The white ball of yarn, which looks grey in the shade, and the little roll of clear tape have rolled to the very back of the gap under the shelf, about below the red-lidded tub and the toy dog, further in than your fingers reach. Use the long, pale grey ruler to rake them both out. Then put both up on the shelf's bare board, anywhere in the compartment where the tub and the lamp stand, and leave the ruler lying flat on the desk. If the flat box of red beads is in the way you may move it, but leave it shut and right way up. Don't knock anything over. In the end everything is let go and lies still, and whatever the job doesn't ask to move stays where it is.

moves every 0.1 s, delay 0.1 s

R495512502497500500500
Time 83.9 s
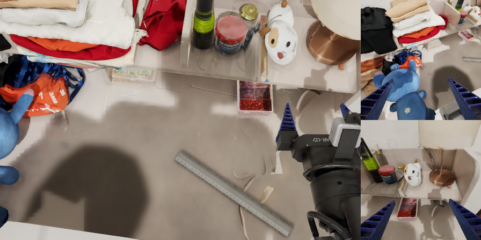C571 R566669316499527596600501501103e569660185 L402639291540558571587499451103e387599177

R490525503494500500500
R486532505493500500500
R486533505493501500500
R486532505493500500500e498504512
R485532505493500500500e504502514
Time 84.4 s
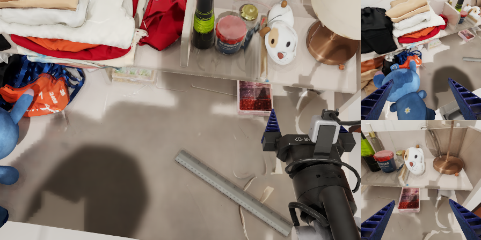C571 R561683318500537593600501499103e564662188 L402639291540558571587499451103e387599177

R486533505492500499500
R485533505492500500500
R486531505493500500500
R487529504494500500500e504502515
R489524504494500500500e509500515
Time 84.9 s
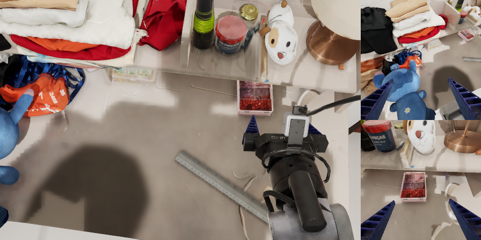C571 R555699320501549587600501498103e563664195 L402639291540558571587499451103e387599177

R492519503495499498500
R494512503
R495511502498500500500
R495509502498500500500e511498509
R495508502498500500500e514498510
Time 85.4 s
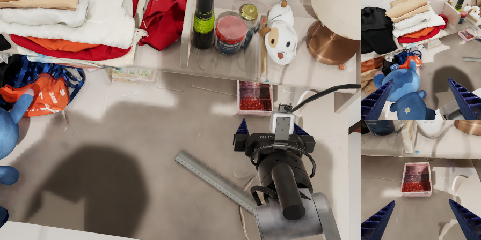C571 R551708321502555584600500498103e564664199 L402639291540558571587499451103e387599177

R497507501
R496507501498500500500
R497507502
R496506502e508498508
R497505501499500500500e511497508
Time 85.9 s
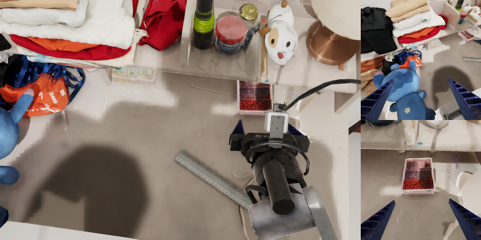C571 R550712321502557582600501497103e567664203 L402639291540558571587499451103e387599177

R498501501
R498499501
hold
hold
R499507508
R499514515
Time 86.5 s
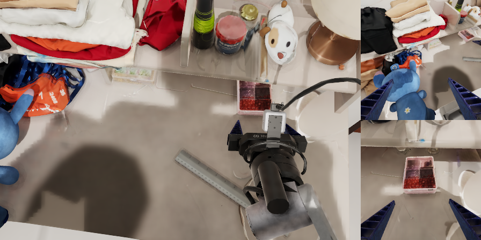C571 R549713323502558582600500498103e568663206 L402639291540558571587499451103e387599177

R498519520
R499520522
R499515519e501497523
R500510516e505496521
R500506516
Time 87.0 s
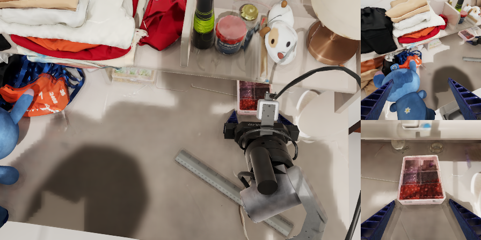C571 R549721332502558582600500498103e567663215 L402639291540558571587499451103e387599177

R500505515
R499502509500500500467
R499500503500501501467
R499501500500501501480
R500501500500500500487
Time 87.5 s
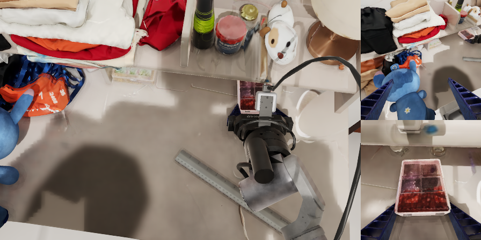C571 R549722336502558582600500498084e567662220 L402639291540558571587499451103e387599177

R500501500500500500487e504499502
R500501500500500500487
R500496490
R500492481
R498491475
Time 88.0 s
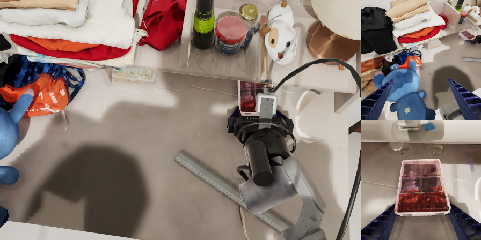C571 R549722332503558581600499497084e568662217 L402639291540558571587499451103e387599177

R498492475
R498494477
R499495482e510498485
R498496490e509497493
R499489488
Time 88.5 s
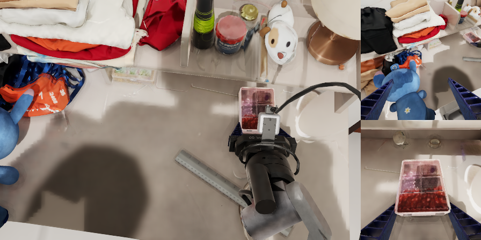C571 R549720322503558581600499497084e571662207 L402639291540558571587499451103e387599177

R498480482
R498486488
R497494497
R499498500
R499498501
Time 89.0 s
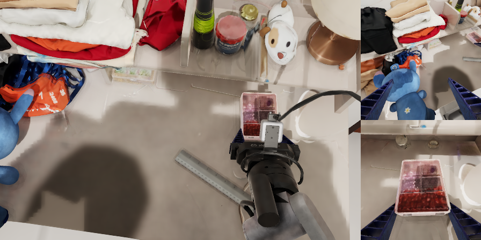C571 R549715317503558581600499497084e573662203 L402639291540558571587499451103e387599177

R499498501
R499498501
R499498501
R499498501
hold
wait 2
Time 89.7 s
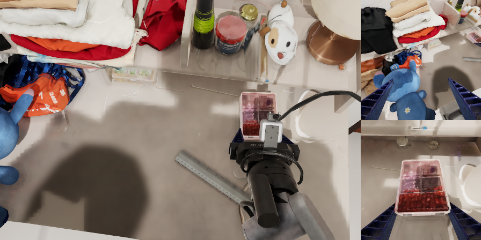C571 R548715317502558582600500498084e575661202 L402639291540558571587499451103e387599177

hold
R494500493500495500490
R487500485500491500490
R480502476499486500490
R476503472499483501490
R484502480500489500490
R484502480500489500490
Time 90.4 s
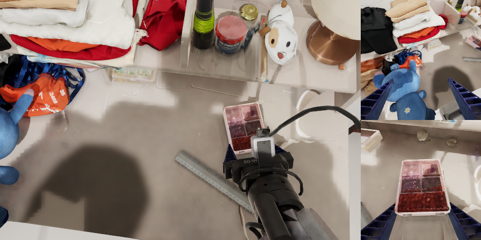C571 R540715308485558580598499519084e584657198 L402639291540558571587499451103e387599177

R478501475500485501490
R485502480499489500490
R483501480500488500490
R477500475500484500490
R483501480499489500490
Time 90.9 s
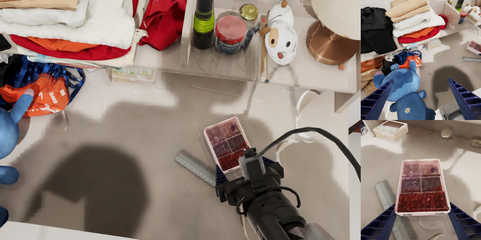C571 R530715297466558574590499543084e592652197 L402639291540558571587499451103e387599177

R483500482500489501490
R478500476501485501490
R484501481500489500490
R483500481500488500490
R478500476500484500490
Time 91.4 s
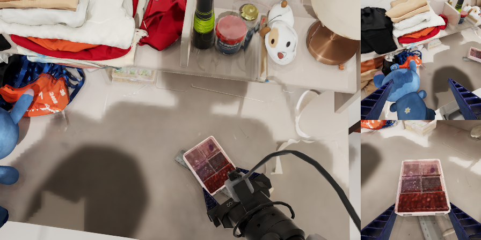C571 R522715287451558565579499561084e598646200 L402639291540558571587499451103e387599177

R484501481499489501490
R486500485500490501490
R485501483500486500490
R486505483500490500490
R489506487500497500490
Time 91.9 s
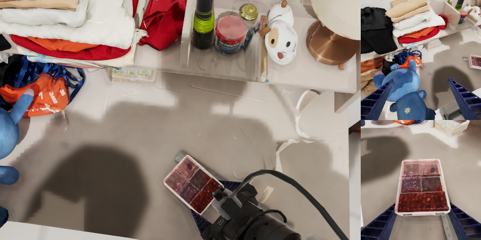C571 R514716278438558553565499576084e602642205 L402639291540558571587499451103e387599177

R489509486
R491509489
R494508492
R496505495
R496504496
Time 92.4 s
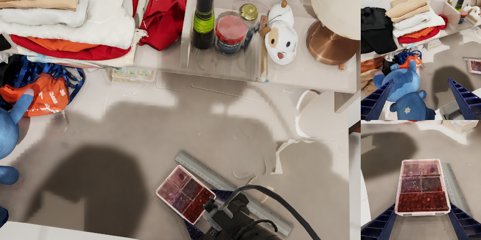C571 R510720274438558553565500576084e600645203 L402639291540558571587499451103e387599177

R495504495
R495505494
R496506494
R495506495
R496504496
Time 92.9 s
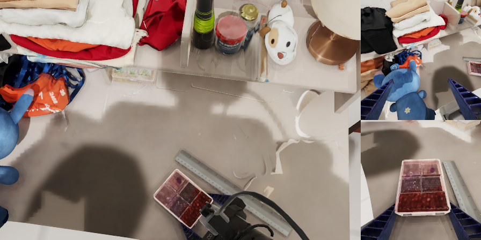C571 R509722272438558553565500576084e598646201 L402639291540558571587499451103e387599177

R498501498
hold
hold
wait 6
R499500500500500500520
R500500500500500500520
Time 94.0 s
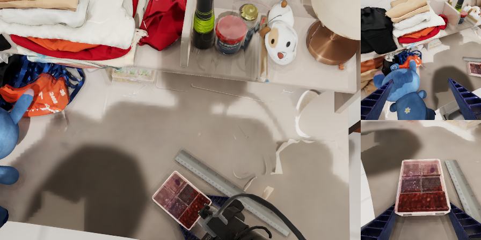C571 R508722271438558552564500576087e598647200 L402639291540558571587499451103e387599177

R500500500500500500514
hold
hold
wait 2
R509494493
R517487486
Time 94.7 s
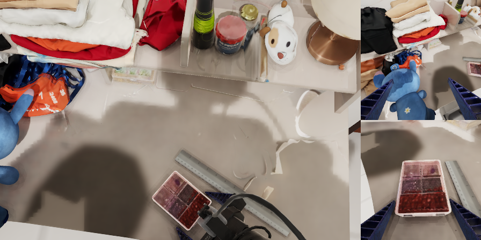C571 R509721270437558552564500577103e600645200 L402639291540558571587499451103e387599177

R524484486
R527484488500499499500
R532488493499498498484
R533491496498498498484
R534492500499498498491
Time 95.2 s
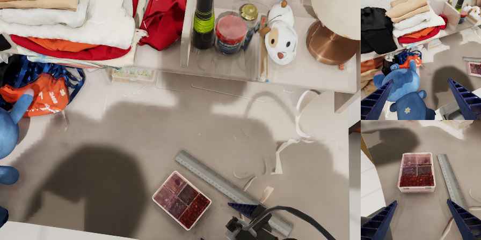C571 R524715265438560550563500578088e609631197 L402639291540558571587499451103e387599177

R534493499499498498486
R535493499499498498487
R535494499498498498493
R522497500
R523497500499499498487
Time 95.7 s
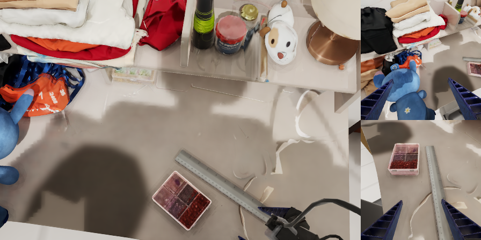C571 R539712264438563547560500580075e617617200 L402639291540558571587499451103e387599177

R526495498499499498487
R530496500499499497493
R521496499
R514498500499499499500
R511499500499499499491
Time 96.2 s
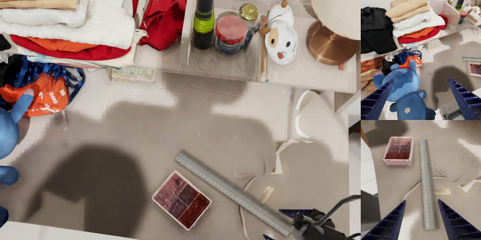C571 R551710263439566544559500581062e619607203 L402639291540558571587499451103e387599177

R512498501500499499491
R512499500500500499495
R509499500
R508498500
R509499500499500499500
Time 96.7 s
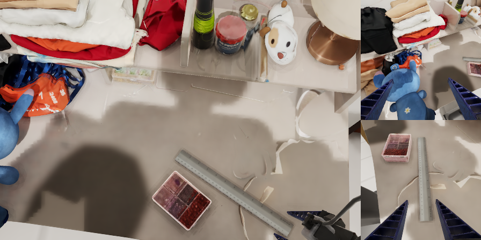C571 R556709263439566544558499581054e620603204 L402639291540558571587499451103e387599177

R509499500
R507498500
R505499500
R502500500
hold
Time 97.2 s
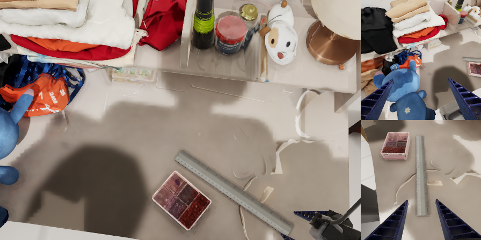C571 R558708263440567543558500581054e620602204 L402639291540558571587499451103e387599177

hold
R503510499499499499500
R505520498498499498500
R504524498498499497495
R504522499499500497495
R504518499499500498500
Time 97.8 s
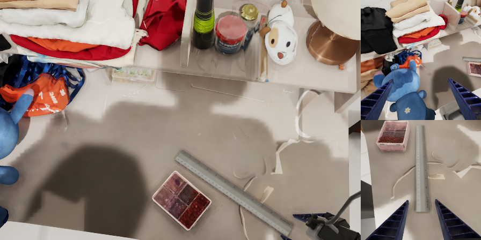C571 R560717262442570541557500582049e619606206 L402639291540558571587499451103e387599177

R502511499
R500508500
R499509501
R500510500
R500506499
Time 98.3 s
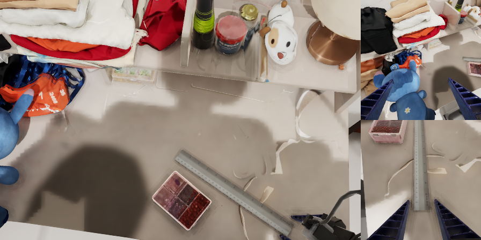C571 R561721263442571541557500582049e619610207 L402639291540558571587499451103e387599177

R499505499
R498507500
R498508500
R499508500
R500507499
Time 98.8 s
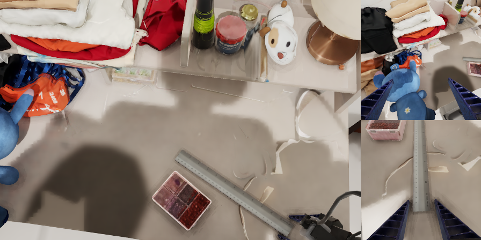C571 R560723263442570540557500582049e618613207 L402639291540558571587499451103e387599177

R500500500
R500500500
R500499499
R499497500
R500498501e500499499
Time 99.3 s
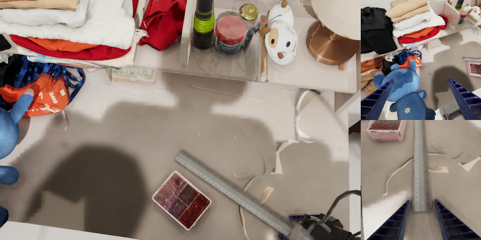C571 R560723263442571540557500582049e618612207 L402639291540558571587499451103e387599177

hold
hold
hold
hold
R499501500
R500502500
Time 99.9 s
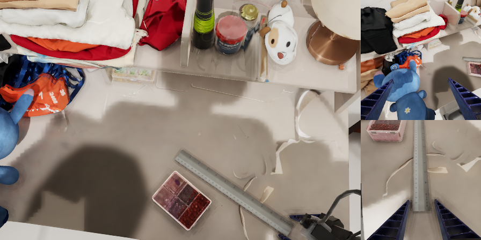C571 R560723263442571540557500582049e618612207 L402639291540558571587499451103e387599177

R500503500
R500502500
R500502500
R501502500
hold
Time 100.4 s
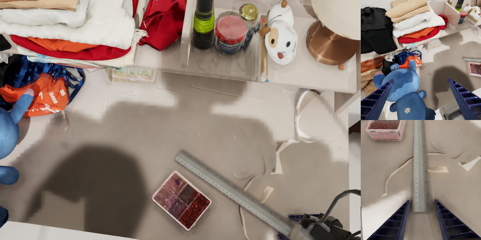C571 R560724263442571540557500582049e618613207 L402639291540558571587499451103e387599177

hold
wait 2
R500500500500500500460
R500500500500500500460
R500500500500500500465
R500500500500500500469
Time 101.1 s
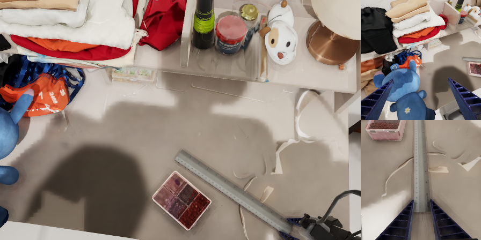C571 R560724263442571540557500582032e618613207 L402639291540558571587499451103e387599177

R500500500500500500469
R500500500500500500469
R506494504
R512487508
R518489513500505499490
R518494515500511500490
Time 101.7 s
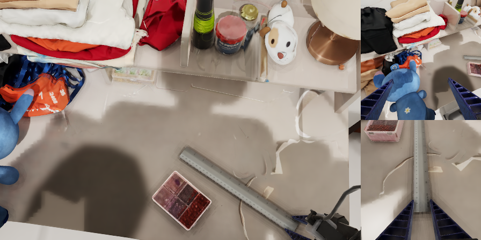C571 R564721265443571541558500581032e618610208 L402639291540558571587499451103e387599177

R523498517500515500490
R529499520500517500490
R530499521500518500490
R530499521500517500490
R530499521500517500490
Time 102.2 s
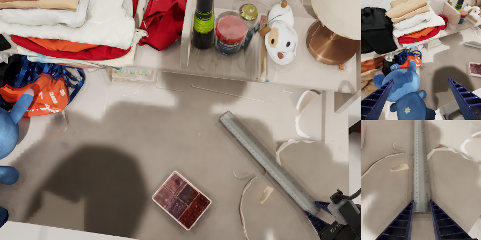C571 R579720275458571556580500560032e618612202 L402639291540558571587499451103e387599177

R530499522501518500490
R526499521501518500490
R523500520500518500490
R519500525500512501490
R516500529501507501490
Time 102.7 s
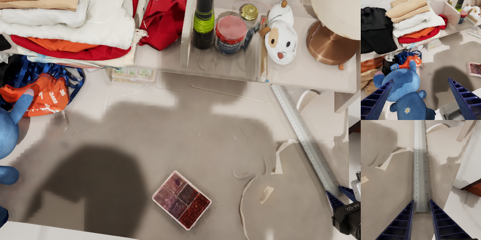C571 R592721285476572566594500534032e617616200 L402639291540558571587499451103e387599177

R513500532501503500490
R506502526
R504501522
R503501517
R502500515
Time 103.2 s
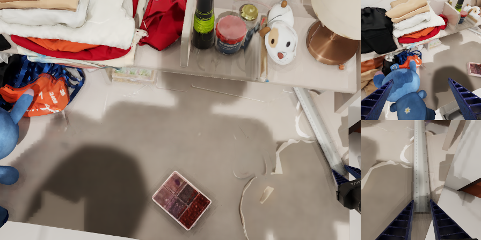C571 R596722297478571567595500531032e616618209 L402639291540558571587499451103e387599177

R501500512
R500500510
R500500509
R500499509
R500499509
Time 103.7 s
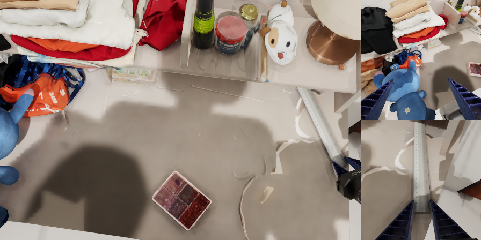C571 R597723301479571567595500531032e616618214 L402639291540558571587499451103e387599177

R500499509
R499499507
R499499504
R499499502
hold
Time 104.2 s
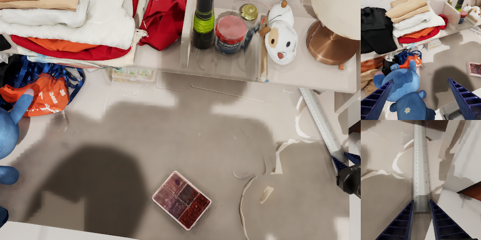C571 R597723304478571567595499531032e615618217 L402639291540558571587499451103e387599177

R499499501
R499499501
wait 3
R497499507
R494499513
R492500513
R490502510
R488502506500498499490
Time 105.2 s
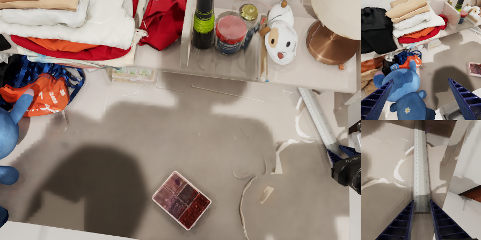C571 R594723309478571567595500531032e614618221 L402639291540558571587499451103e387599177

R487501504500497500490
R492501501500494499490
R497500499500492499490
R503500499499491499490
R505500499499490499490
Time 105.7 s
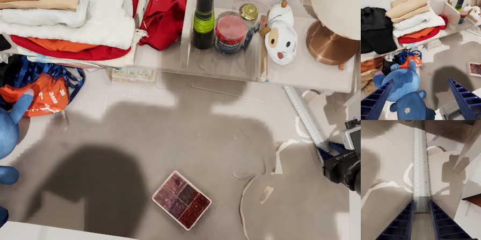C571 R589723310470571564591501542032e614618225 L402639291540558571587499451103e387599177

R497500497500493499490
R489502493500496499490
R476501495500500500490
R471501500500504499490
R465500505500507500490
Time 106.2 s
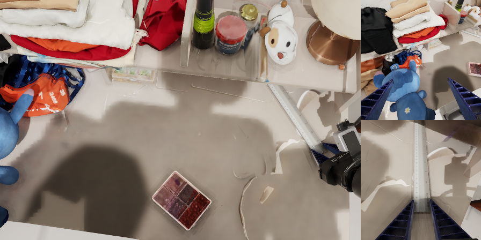C571 R581723310469571563589499545032e613619226 L402639291540558571587499451103e387599177

R466500507500508501490
R469499508500507501490
R472499508500507500490
R477499506500504500490
R481500503
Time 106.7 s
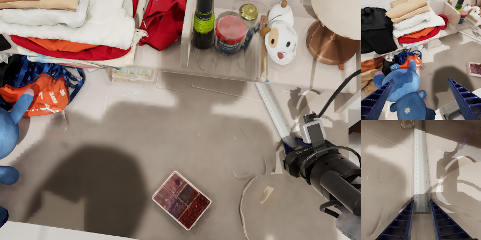C571 R566723313476571566594500534032e609629223 L402639291540558571587499451103e387599177

R494501505500498500490
R499500507500495500490
R509500509500493498490
R513500510501491498490
R516500513501490499490
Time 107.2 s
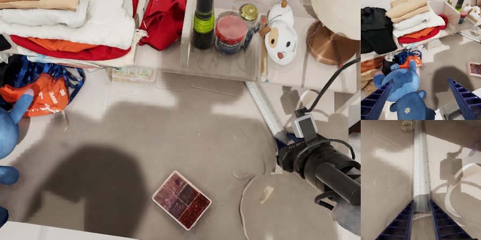C571 R565722317469571564590501543032e607626230 L402639291540558571587499451103e387599177

R517501514500490499490
R515501514500490497490
R512501512500491497490
R502501508500494499490
R498501505500497498490
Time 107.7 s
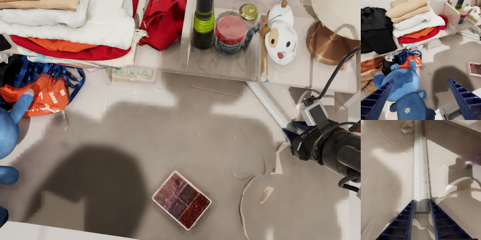C571 R569722324460571558583500556032e604616244 L402639291540558571587499451103e387599177

R492502501
R490501500
R492501499500497500490
R495501498500496500490
R500500499500496499490
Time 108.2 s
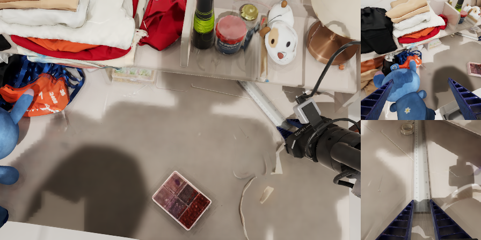C571 R565723324458571557581500559032e602616247 L402639291540558571587499451103e387599177

R500500499500495500490
R501501500500495499490
R503501500500495499490
R501501500500495499490
R502501500500495499490e499503499
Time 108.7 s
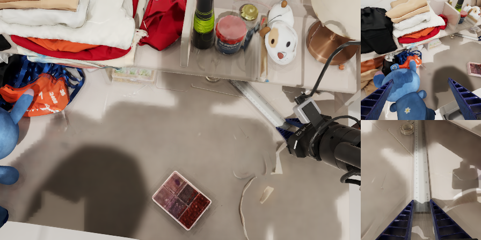C571 R564723324454571553575500566032e600614250 L402639291540558571587499451103e387599177

R500500500500495499490e500505498
R501500501501496500490
R499500500500496500490
R498502499500496499490
R498501500500496499490
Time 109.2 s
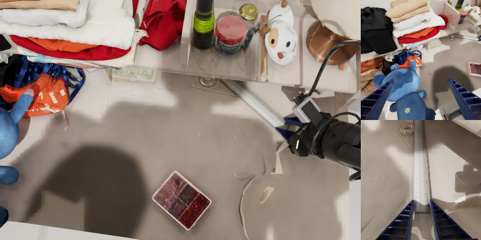C571 R563722324450571549570500571032e599616251 L402639291540558571587499451103e387599177

R498501500500496499490
R498501500500496499490e500506498
R497501500500496500490e501507496
R499500501501496501490
R498500501500496500490
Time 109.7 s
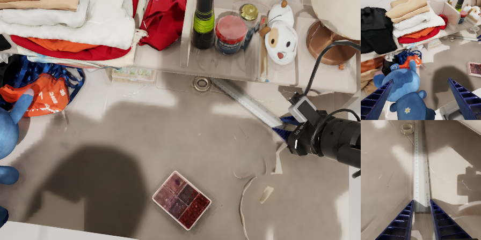C571 R561722324446571545564500577032e598617251 L402639291540558571587499451103e387599177

R498501500500496499490
R498501500500496499490
R498501500500496499490
R498501500500496499490e500507497
R498500500500495500490e500508496
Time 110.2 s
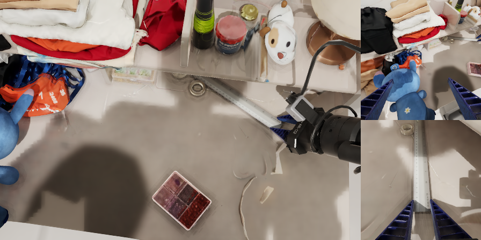C571 R559723324443572541558500581032e596619253 L402639291540558571587499451103e387599177

R498500501501496501490
R498501501501496499490
R498502499500496499490
R498501499500495500490
R498500500500495499490
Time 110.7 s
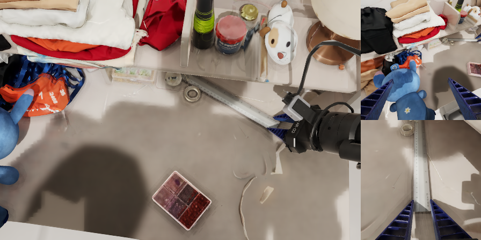C571 R557722324439571537552500585032e595621252 L402639291540558571587499451103e387599177

R499501497500495499490
R499501494500495500490e501505496
R501502488e510501490
R500500484
R499500480
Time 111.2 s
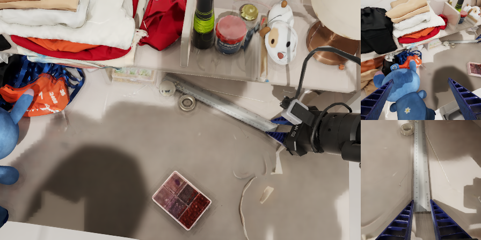C571 R556722321438571533547500588032e596622251 L402639291540558571587499451103e387599177

R496501479
R494502480
R493501483
R495501488
R497502490
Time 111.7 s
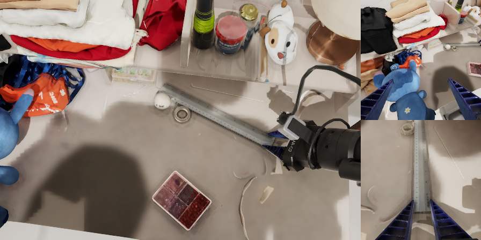C571 R553722313437570533547500588032e601618247 L402639291540558571587499451103e387599177

R498502490
R498502490
R499502492
R499502493
R499502492
